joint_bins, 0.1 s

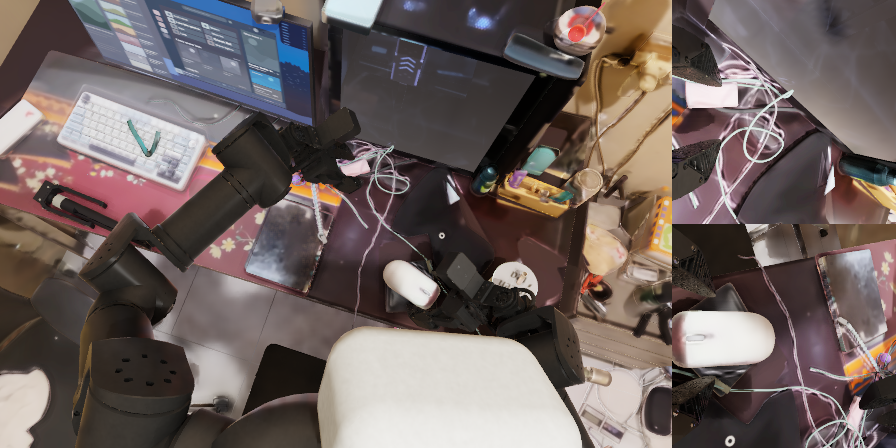R joints -3 -27 35 -124 20 60 54, 335 -39 54, 19 53 -82, 94 -34 -1, 80. L joints -32 35 -37 -85 11 45 -41, 545 157 52, 35 -50 -79, -82 -57 0, 54. Camera 104 65 1052, 30 9 -95, 30 -95 0

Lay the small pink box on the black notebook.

125 125 129 117 130 140 134 221 127 125 129 132 128 127 130 145
